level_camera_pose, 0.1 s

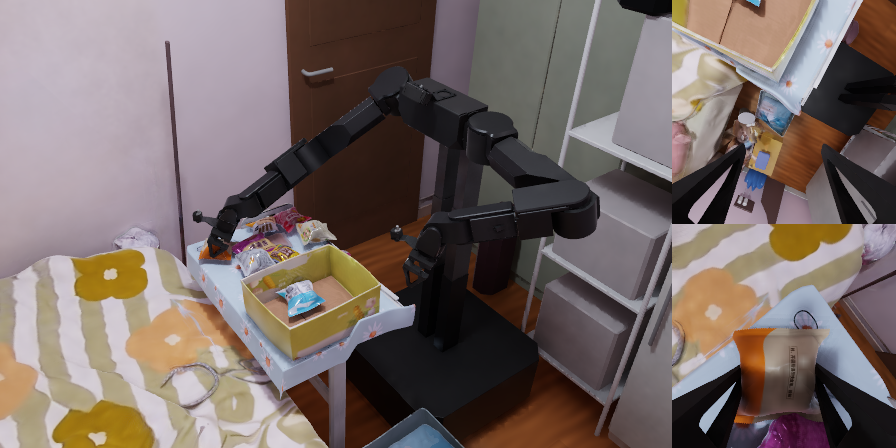R -389 1206 1629, -42 91 4, 8 0 100, 74. L 214 1044 1292, -22 97 12, 47 0 88, 86. Camera 1241, 0 56 83, 100 0 0
R403801657458591504508500600074 L553761573478597512547500588086

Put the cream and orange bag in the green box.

R403801657458591504508500600068 L553761573478597512547500588088
